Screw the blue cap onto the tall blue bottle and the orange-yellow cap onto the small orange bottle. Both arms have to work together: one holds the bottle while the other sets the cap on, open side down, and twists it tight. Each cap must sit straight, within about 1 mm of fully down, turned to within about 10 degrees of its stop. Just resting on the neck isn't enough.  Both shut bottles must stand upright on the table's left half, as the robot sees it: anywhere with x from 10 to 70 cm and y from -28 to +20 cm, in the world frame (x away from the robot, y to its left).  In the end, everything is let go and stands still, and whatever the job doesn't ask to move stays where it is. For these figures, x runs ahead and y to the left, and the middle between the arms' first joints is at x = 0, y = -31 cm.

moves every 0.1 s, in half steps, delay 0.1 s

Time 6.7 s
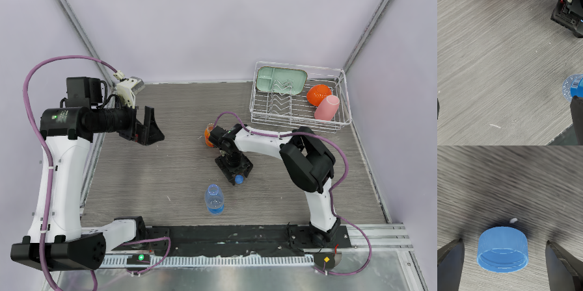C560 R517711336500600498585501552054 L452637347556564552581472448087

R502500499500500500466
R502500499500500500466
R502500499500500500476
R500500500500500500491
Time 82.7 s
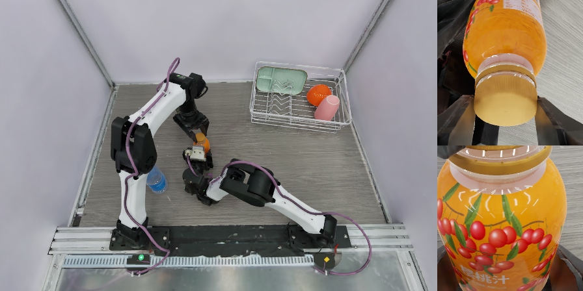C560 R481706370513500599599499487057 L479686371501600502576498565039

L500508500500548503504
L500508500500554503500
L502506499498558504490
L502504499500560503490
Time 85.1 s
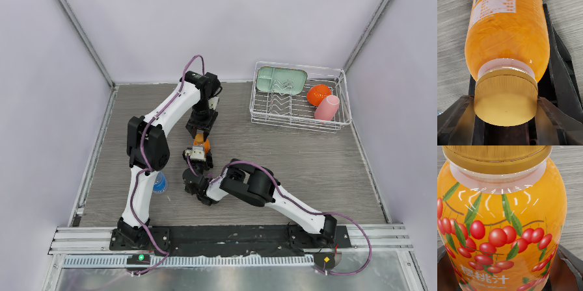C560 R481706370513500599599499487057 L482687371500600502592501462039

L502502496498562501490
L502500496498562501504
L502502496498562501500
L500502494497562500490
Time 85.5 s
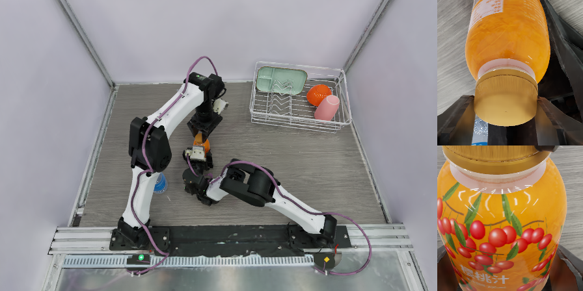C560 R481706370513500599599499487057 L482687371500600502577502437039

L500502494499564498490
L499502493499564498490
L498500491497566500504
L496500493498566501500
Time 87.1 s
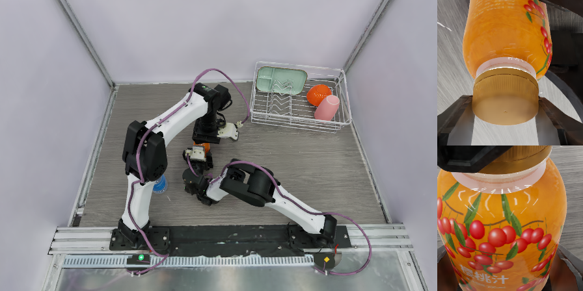C560 R481706370513500599599499487057 L482688369498600502477502403039

L505494493497528497490
L506494492499520496504
L506494492499516496500
L506494492498514494500
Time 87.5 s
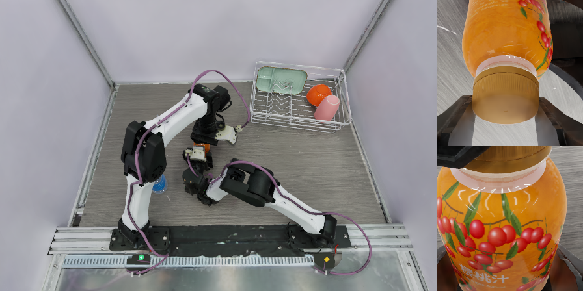C560 R481706370513500599599499487057 L482688369498600502471501404039

L506494492498512494490
L509494492498508494490
L509494492498506494504
L509494492498504494500
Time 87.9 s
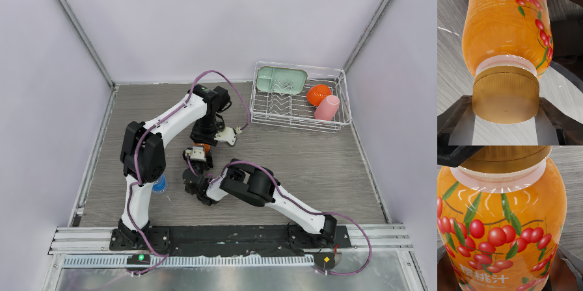C560 R481706370513500599599499487057 L482688369498600502466501406038

L509494492498502494500
L508494494498502494500
L508494494
L506494492
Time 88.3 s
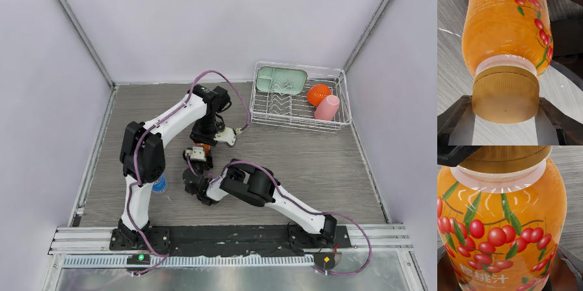C560 R481706370513500599599499487057 L482688369498600502465501406038

L505494493
R496498501 L505496493
R496498501 L505496493
R496498501 L503496495
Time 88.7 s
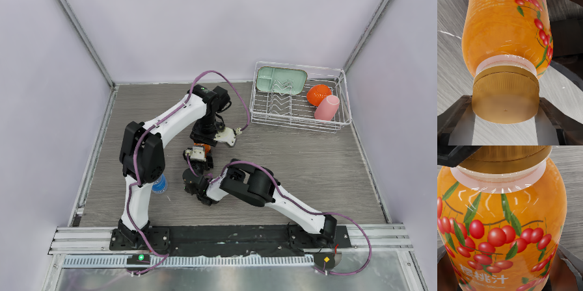C560 R482706370514500599599499486057 L482688369499600502464501407038

R496498501 L503496495499496498514
R496498501 L503496495499496498510
L503496495499496498508
L491492511507494505500
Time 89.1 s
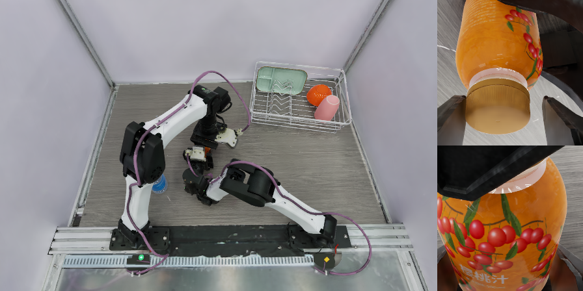C560 R482706370514500599599498486057 L484688367502600498463499407049

L486492514507494505500
L486492514507494505500
R496498501500500503532 L488492513507494505500
R496498501500500503532 L488492513507494505500
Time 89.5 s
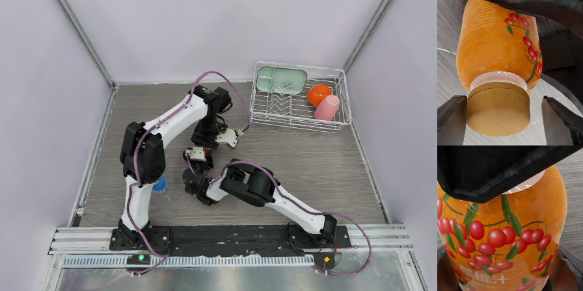C560 R482706370514500599599498486061 L485688367502600498463499407049

R496500501500498503526 L489492512507496505500
R494492502502498509500 L492494512508498504500
R494492502502498509500 L496494511507500502500
R496492501501498507500 L501494510
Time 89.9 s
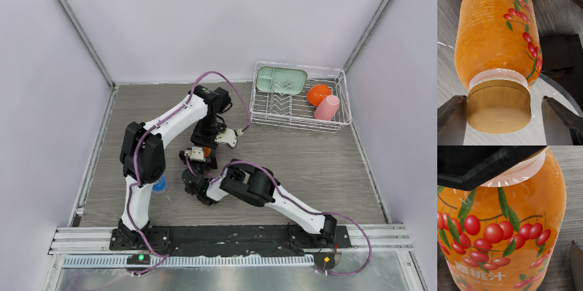C560 R482707370514501599599495486086 L483688367500600499465499406049

R496492501502500506500 L502496509
R493490480502500506500 L502474506
R489490459 L504450505
R490482442 L505436503
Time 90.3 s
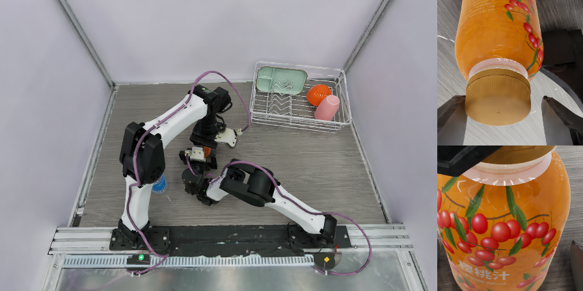C560 R482708370514501599599496486086 L483685368499600501465501406049

R487476429 L502438499
R488470427 L495456491
R491466437 L491470487493500504500
R495466457 L495484488493502504500
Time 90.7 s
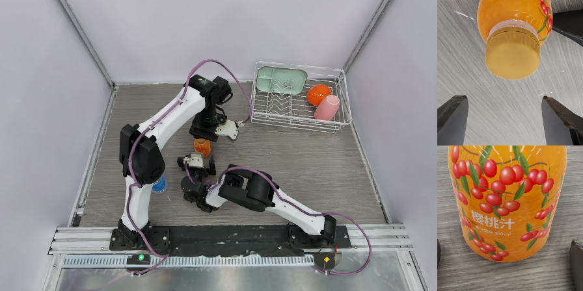C560 R480708361511501599599497489086 L484675369502600504465505407049

R500464466 L498498491493502504500
R499460472501506504500 L499508493493502504500
R500458469501504504500 L499512496494502502500
R498456467502504506500 L502512499
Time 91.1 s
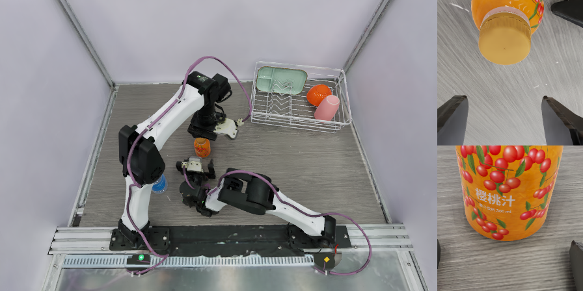C560 R480707359511501599599495489087 L483674368501600503465503406049

R497454469502504509500 L503512500
R495452470502504509500 L503512500
R495450473503504510500 L503512500
R495450478503506510500 L503510500
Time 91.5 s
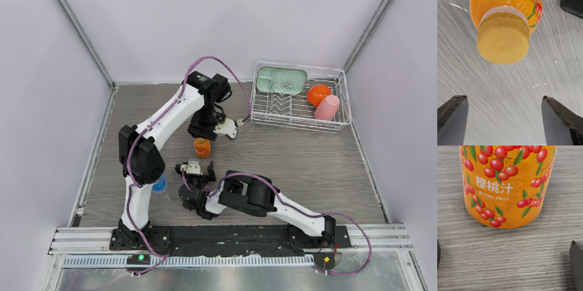C560 R480707356511501599599493489087 L483674368501600503465503406049

R496452483503506513500 L503510500
R497452487504506515500 L503508500
R495454488503506516500 L502506499
R495454488503506516500
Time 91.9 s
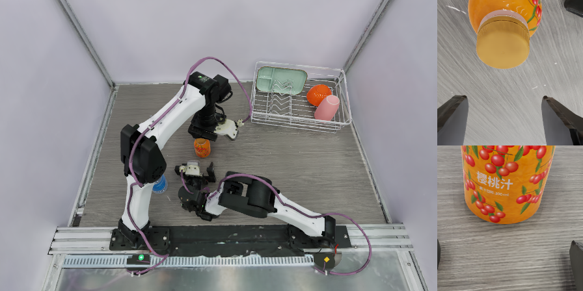C560 R480707355511501599599491489087 L483675368500600502464502407049

R495454488503506516500
R494456490504504517500
R495464494503502516500
R497478500503502513500
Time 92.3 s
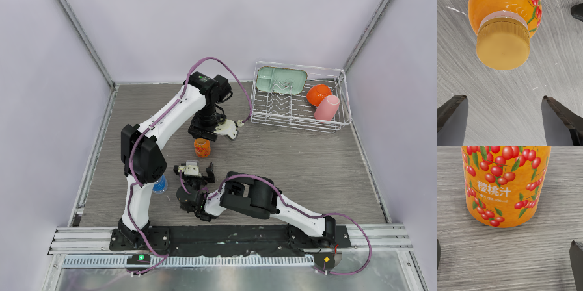C560 R479703353513501599599493488087 L483675368500600502464502407049

R500492503502502509500
hold
R500504503
R500506503
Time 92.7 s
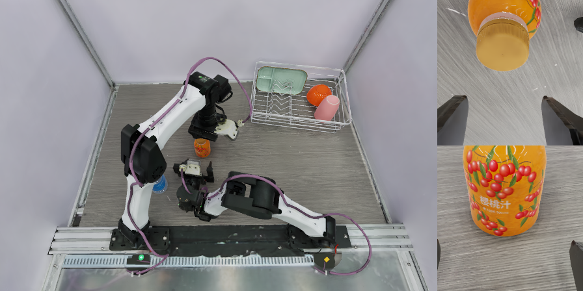C560 R479700353514500599599499486087 L483675368500600501464501407049

R500508503
R500508503
R500508503
R500508503
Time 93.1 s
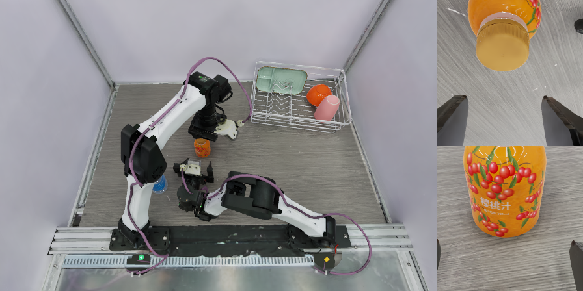C560 R479700353514500599599500486087 L483675368500600501464501407049

R500508503
R500508503
R500508503
R500508503
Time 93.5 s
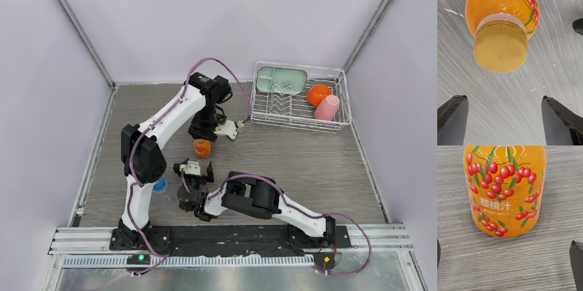C560 R479700353514500599599500486087 L483676368500600501464501407049

R501508502
R500506500
hold
hold
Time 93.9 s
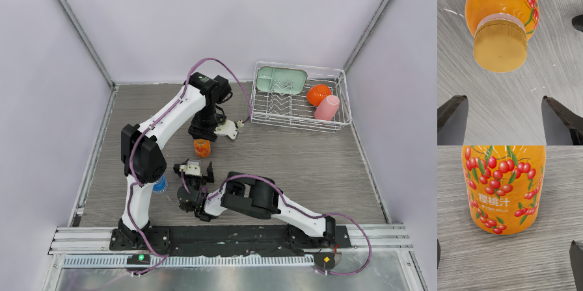C560 R479701353514500599599499486087 L483676368500600501464501407049

hold
hold
hold
hold
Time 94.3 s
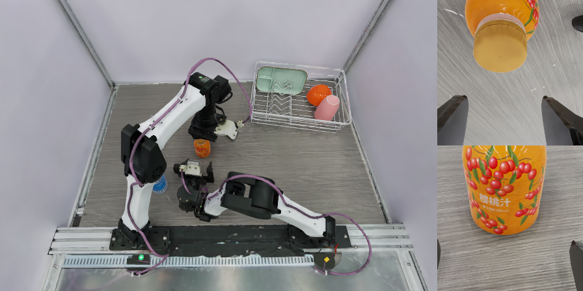C560 R479701353514500599599499486087 L483676368500600501464501407049

hold
hold
hold
hold
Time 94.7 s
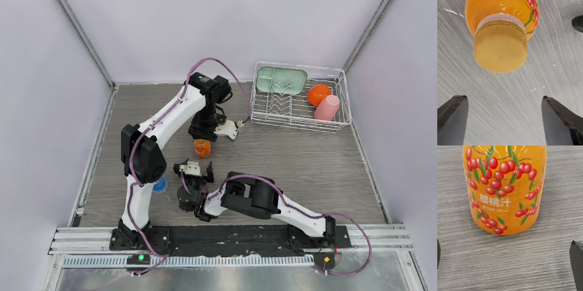C560 R479701353514500599599499486087 L483676368500600501464501407049

done
